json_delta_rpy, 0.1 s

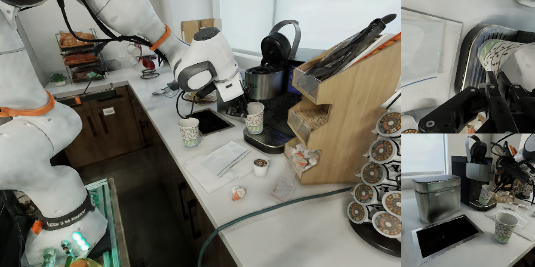R 621 42 150, 48 15 -86, 82 27 50, 10. Camera 189 -540 487, 34 80 -49, 90 -44 -9

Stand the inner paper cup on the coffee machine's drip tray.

{"arm": {"position": {"x": -3.0, "y": -0.8, "z": 2.8}, "grip": 0.15}}
